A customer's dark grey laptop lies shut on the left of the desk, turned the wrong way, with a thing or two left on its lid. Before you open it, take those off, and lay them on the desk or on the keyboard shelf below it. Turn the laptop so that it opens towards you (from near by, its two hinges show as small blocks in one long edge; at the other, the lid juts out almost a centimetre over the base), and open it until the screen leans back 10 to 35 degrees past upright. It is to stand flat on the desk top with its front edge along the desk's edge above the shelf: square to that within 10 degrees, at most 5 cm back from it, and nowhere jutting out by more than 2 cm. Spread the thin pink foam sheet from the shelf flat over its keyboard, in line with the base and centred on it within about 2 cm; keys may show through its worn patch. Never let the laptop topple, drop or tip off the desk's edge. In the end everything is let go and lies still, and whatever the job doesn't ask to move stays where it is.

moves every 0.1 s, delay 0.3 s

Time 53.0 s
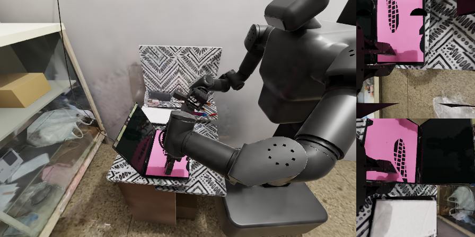C538 R493656423446584490497510599025e593604477 L487657350474597501492499400025e554572300

R497485504 L498487497
R497494502 L498494500
R499499501
hold
R499499501
R499499501
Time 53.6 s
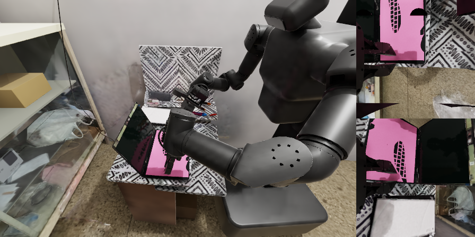C538 R493652424447584489496510599025e593603477 L487653349474597501492499400025e555571298

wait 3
R510483509500500500505 L509484490500500500505
R521467517500500500505 L519467481500500500505
R514476514 L512476485
R505494505 L503493498
R502502500 L501501502
R502502500
R502501500
R501501500
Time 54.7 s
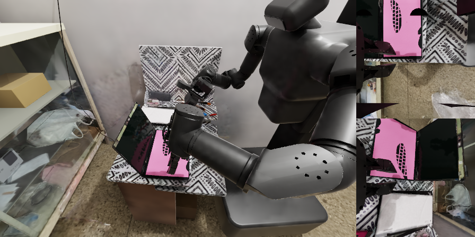C538 R498643428446584490497510599029e596603480 L491645344474597501492499400029e558569291

hold
hold
hold
hold
hold
hold
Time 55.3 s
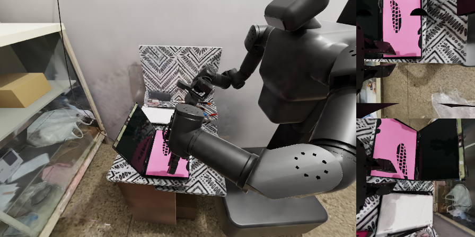C538 R498643428447584490496510599029e596603480 L492645345474597501492499400029e558569292

hold
hold
hold
hold
hold
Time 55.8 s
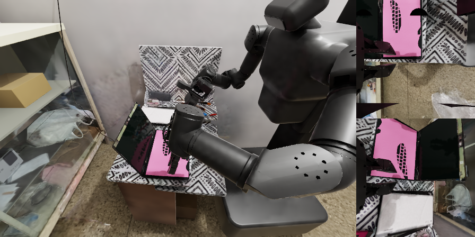C538 R498644428447584490496510599029e596603480 L492645345474597501492499400029e558569292

hold
hold
hold
hold
hold
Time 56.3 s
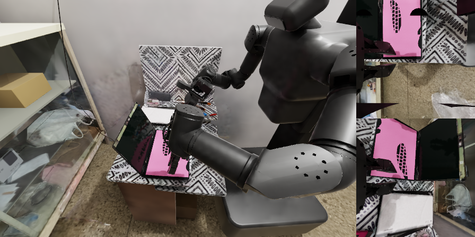C538 R498644428447584490496510599029e596603480 L492645345474597501492499400029e558569292

done
